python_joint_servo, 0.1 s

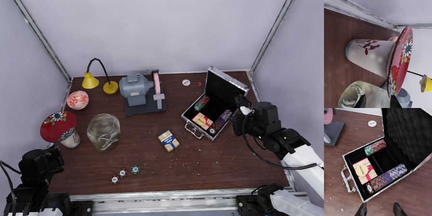R joints 20 58 50 -33 4 3, 297 -299 212, 73 20 -66, 27 -96 0, 35. L joints -1 19 25 -39 -13 -96, 207 434 163, 82 22 -54, 53 10 84, 32. Camera -90 -2 882, 56 0 -83, -3 -100 -2
right.servo_j([0.357, 1.011, 0.867, -0.571, 0.062, 0.058])
right.gripper.move(0.035)
left.servo_j([-0.009, 0.330, 0.432, -0.680, -0.228, -1.675])
left.gripper.move(0.032)

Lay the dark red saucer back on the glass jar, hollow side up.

right.gripper.move(0.036)
left.servo_j([0.001, 0.323, 0.422, -0.613, -0.221, -1.699])
